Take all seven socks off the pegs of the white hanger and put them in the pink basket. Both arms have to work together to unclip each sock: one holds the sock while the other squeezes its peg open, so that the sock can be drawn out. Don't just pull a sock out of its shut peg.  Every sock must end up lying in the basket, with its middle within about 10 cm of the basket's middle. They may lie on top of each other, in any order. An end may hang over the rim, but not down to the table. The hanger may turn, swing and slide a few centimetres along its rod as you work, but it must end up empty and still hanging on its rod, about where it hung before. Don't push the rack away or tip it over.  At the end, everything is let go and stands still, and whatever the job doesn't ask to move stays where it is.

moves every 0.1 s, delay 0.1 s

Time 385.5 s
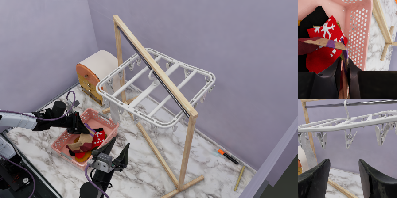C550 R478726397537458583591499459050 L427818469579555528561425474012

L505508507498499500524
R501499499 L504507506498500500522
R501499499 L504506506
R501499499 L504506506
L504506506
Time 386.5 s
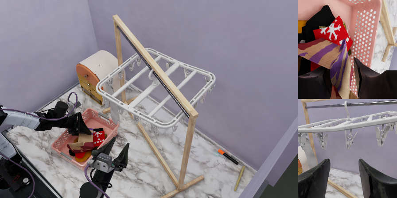C550 R478726397536457583591499459050 L427822470578556526562425477034

L502497502
hold
hold
L499502499
L499502499
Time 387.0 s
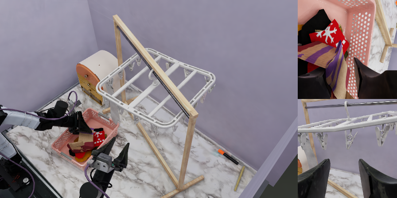C550 R478726397536457583591499459050 L428820471579554527560424476034

L499502500
L499502499
L499502499
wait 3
L489483493504501501505
L479464486508503501505
L478452485514506500510
L482449487520509500507
L490467493522511501510
L496484496522513502506
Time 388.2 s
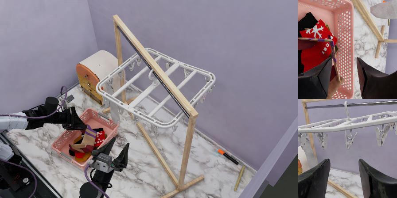C550 R478726397536457583591499459050 L424804468583546531555425463045

L499491498523513501509
L503489499525514497506
L506484498527515493508
L508483498528515491505
L507485498527515490506
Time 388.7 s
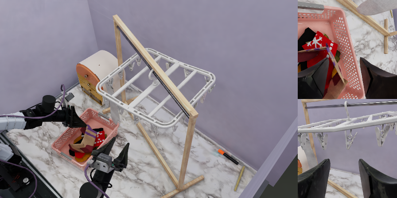C550 R478726397536457583591499459050 L425799468589536529546437437058

L508485499527514489500
L509484500527514488500
L509485501527513488500
L510482501527513487500
L511477501527512486500
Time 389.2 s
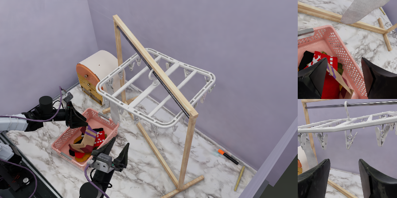C550 R478726397536457583591499459050 L429794469596516523528453416061

L513473501526513485500
L514472501526513484500
L516469502525514483500
L518463503524514481500
L521455504524515479500
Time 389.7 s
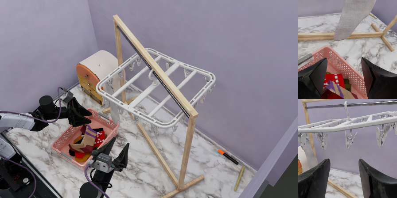C550 R478726397536457583591499459050 L435788471599497510508470405061

L522449504524515477500
L522448503522515476500
L521451502519516476500
L512463499513512482500
L503475497508507489500
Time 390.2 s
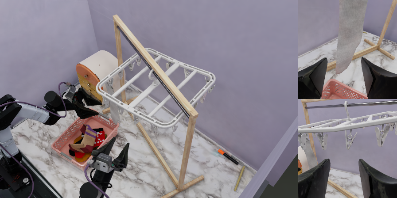C550 R478726397536457583591499459050 L446775475595472489486493401061

L496484494504504494500
L496488496503502497500
L497492498
L498493500
L498494501
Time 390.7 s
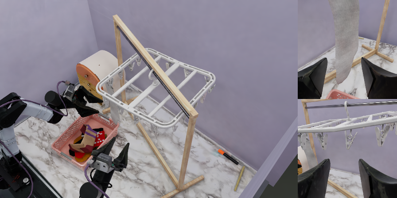C550 R478726397536457583591499459050 L445772473594468484483497402061

L499494500
L499495500
L499495499
L499496499
L500498500
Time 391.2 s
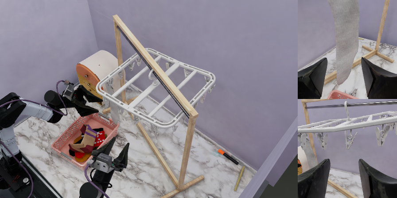C550 R478726397536457583591499459050 L445771473593467484483498402061

hold
L501503501
L501503501
L501503501
L501503501
L501502501
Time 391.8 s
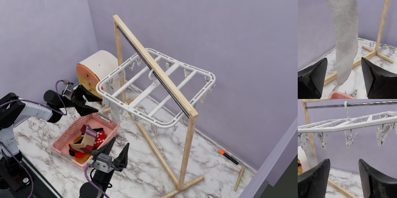C550 R478726397536457583591499459050 L445770473593467484483498402061

L500502501
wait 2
L515499499
L530497497
L541495495
L538503496
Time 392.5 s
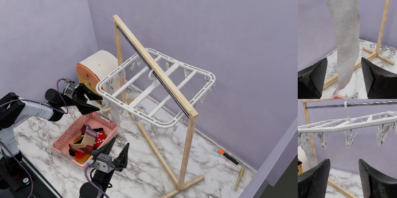C550 R478726397536457583591499459050 L448767473593466483482499402061

L534510500498497502500
L528511504498496503500
L527508505499496502500
L524506503500496501500
L521507500500497501500
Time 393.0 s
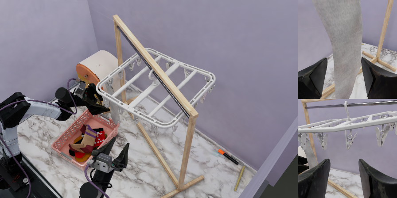C550 R478726397536457583591499459050 L460766471593467483481498402061

L518508500
L516509501
L515508502
L515508501
L515508500
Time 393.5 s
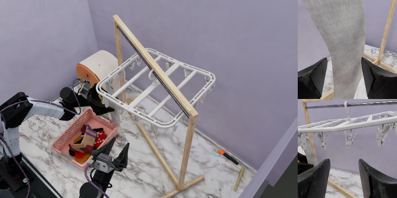C550 R478726397536457583591499459050 L464765471593467484482497402061

L513508500
L510508500
L507508501
L506508501501498501460
L506508501501499501460
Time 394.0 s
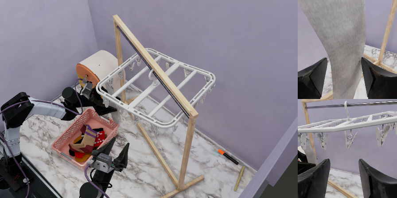C550 R478726397536457583591499459050 L466766471593467485483497402055

L505507500501499501460
L503505500500499500477
L501502500500500500482
L500500500500500499489
L499499500500500500489
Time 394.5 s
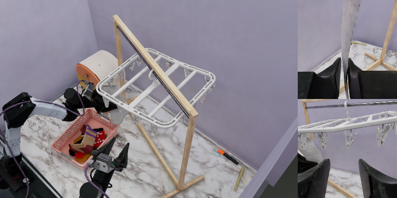C550 R478726397536457583591499459050 L468768471594468485484497401012

L499499500500500499489
L499498500
L499498499
L499498499
hold
L496494490500492499490
L493489481500484499490
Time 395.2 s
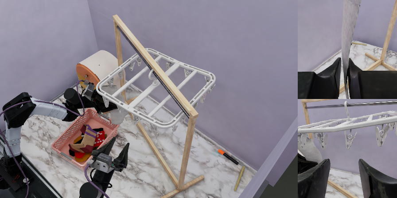C550 R478726397536457583591499459050 L468768471594468486484497401012

L491485472499478499490
L488477470500474499490
L488475477500470498490
L489485484499468499490
L492500488497467502490
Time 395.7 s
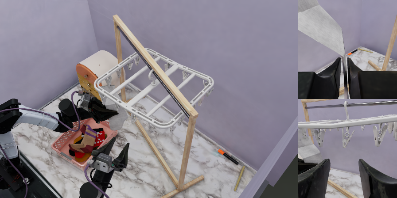C550 R478726397536457583591499459050 L467760456593463506505497400012

L494510488496467503490
L495512488496466503490
L494509488497466501490
L498509486496475500490
L504507484496483498490
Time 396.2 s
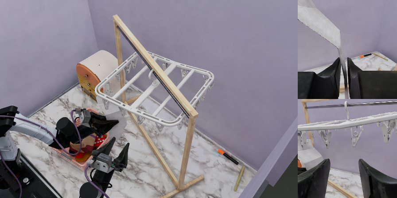C550 R478726397536457583591499459050 L468762442585465540540494409012

L509502480495492495490
L513497474495496493490
L518498469494500492490
L523501465493503492490
L519502472495503494490
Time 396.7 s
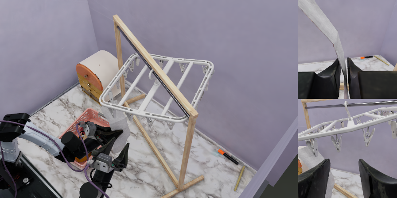C550 R478726397536457583591499459050 L475764432580463548545484412012

L523503475494504494490
L524504476493505494490
L522503477494506494490
L522508475494508496490
L522512473496509498490
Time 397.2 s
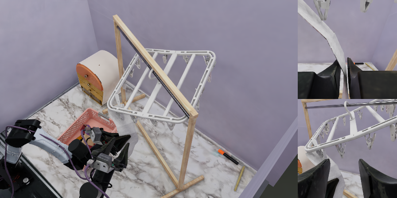C550 R478726397536457583591499459050 L481763428575459552544474414012

L524512472496510499490
L519511476498508500490
L516506483498507500490
L514502488498506499490
L514501489498506499490
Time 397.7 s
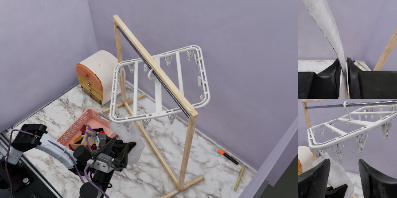C550 R478726397536457583591499459050 L487766422577459550539468414012

L514504489498506499490
L512506489499505501490
L513505489499505501490
L513504489499505500490
L512503490499505500490
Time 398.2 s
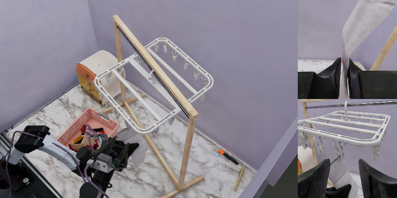C550 R478726397536457583591499459050 L490767420577459550537464414012

L509504491500505501490
L506504492500504501490
L505502493501504501490
L505502493501504501490
L505502493501504501490
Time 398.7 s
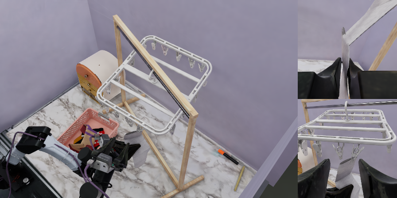C550 R478726397536457583591499459050 L491767420577459550536463414012

L505502493501504501490
L505501494501504501490
L503500495501503501490
L502499496
L500498498
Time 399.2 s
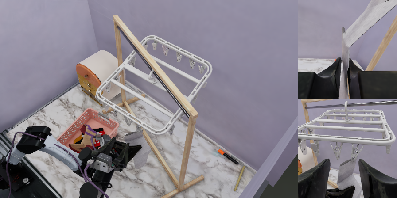C550 R478726397536457583591499459050 L492768418579460547534464413012

L500498500
L499498501
L499498501
L499498501
L499498501
L499498501
L499498501
L499498501
L499498501
R510506510498506503500 L499498501
R519512520497511507500 L499498501
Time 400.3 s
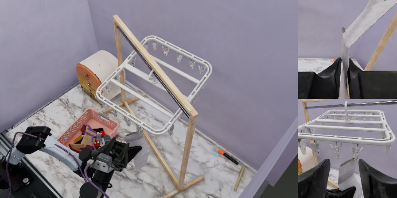C550 R478726397537457583591499459050 L492768418579460546533464413012

R519512520498511507500 L499498501
R522508525499512506500
R523497521503512504500 L499499501
R524488518506513503500 L499499501
R517480510507510502500
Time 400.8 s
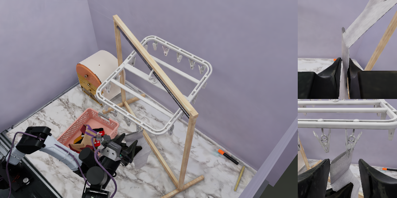C550 R487738410552470580584502446050 L492768418579460546533464413012

R516476506508508500500
R514473504508506499500
R514475506508505498500
R513479507506505498500
R511481505505504498500
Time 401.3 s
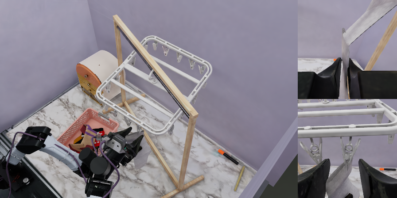C550 R492737414558469576580504441050 L492768418579460546533464413012

R509479503506503498500
R509478502506503498500
R509479502506503498500
R508480503505503498500
R507481502505503498500
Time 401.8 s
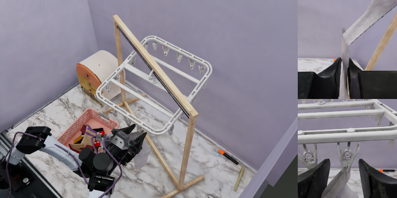C550 R495737418560469574578505438050 L492768418579460546533464413012

R505481500505502498500
R504481497505502498500
R503481496504501498500
R503481496504501498500
R502481496504501498500
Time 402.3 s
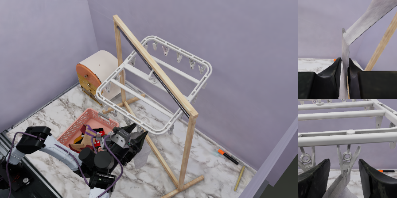C550 R496736418561468573578505437050 L492768418579460546533464413012

R501484497504501498500
R500492499
R500498500
hold
hold
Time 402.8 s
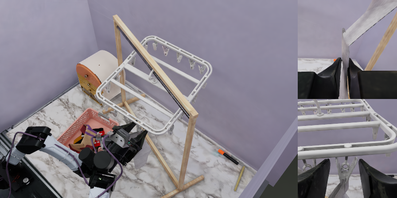C550 R496732417561464571577506437050 L492768418579460546533464413012

hold
R500501501499500500460
R500501500499500500460
R500501500499500501469
R500501500500500501494
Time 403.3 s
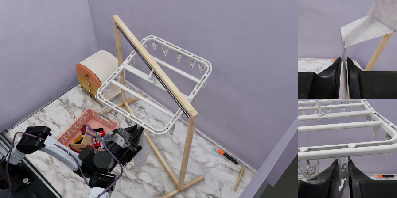C550 R496732418561464571577506437014 L492768418579460547533464413012

R500501500499500501495
R500501500499500501495
hold
R499502501
R499502501
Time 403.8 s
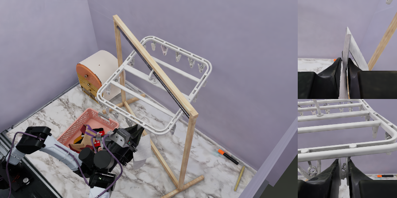C550 R497731417561465571577506436013 L492768418579460547533464413012

R499502501
hold
hold
hold
hold
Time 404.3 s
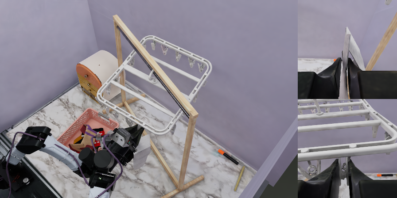C550 R497732418561465571577506436013 L492768418579460547533464413012

L489510499498501503490
L477520497495503506490
L472524497494504508490
L465512502492506507490
L461500509491507506490
L456499515490509507490
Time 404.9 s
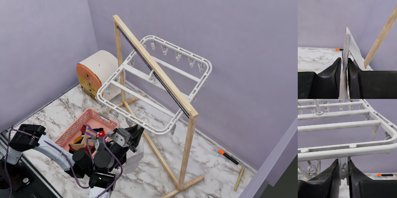C550 R497732418561465571577506436013 L482775417585470544532463413012

L469499511492508505490
L473504515494508506490
L475514517495509508490
L468524521496510512490
L475517516496508509490
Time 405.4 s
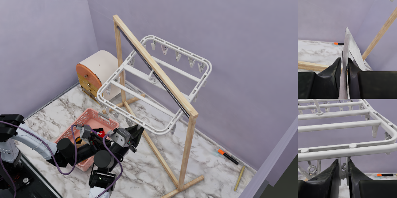C550 R497732418561465571577506436013 L467772424589478540527456414011

R500500499500500500537 L475510516496508507490
R500500500500500500537 L474512515496509508490
R500500500500500500529 L468521520496509511490
L475518517496507509490
L474516514494506510490
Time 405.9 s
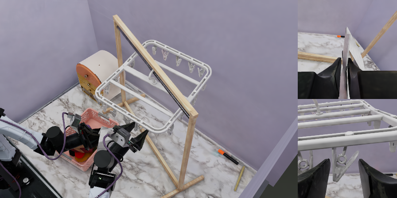C550 R497732417562465571577506436050 L455769433592483535524453415011

L473521513493507512490
L466527519492506516490
L474524516493504513490
L474529513490504515490
L474539511486505519490
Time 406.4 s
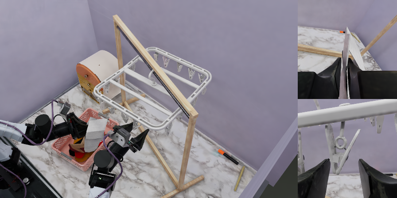C550 R497732417562465571577506436050 L444767440594489533523448418011

L475544513486504521490
R490500489500496499500 L473544516484502520490
R480500477500494499500 L475547514482502520490
R477500474500493499500 L480545512483502518490
R474503471500493500506 L484548516482501517490
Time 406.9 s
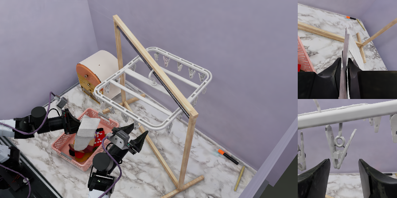C550 R495731413561464571577507437050 L434774447594510532531441426011

R475509475498495500506 L488549516481500515490
R478520479495496500505 L490550518481499513490
R484524477494498500515 L493554519480498512490
R491524473494500500515 L495558519480498512490
R494524470494501500511 L495559520480497512490
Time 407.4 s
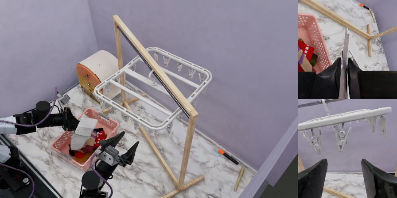C550 R486729399556461573581510442069 L429788457590530532543432441011

R496521481494501500500 L496558520480497510490
R498519494493501500500 L497555519480496509490
R500518504493501500500 L498552517482496507490
R500521511491501499500 L500537512487497504490
R499518509492500499500 L501530510489497502490
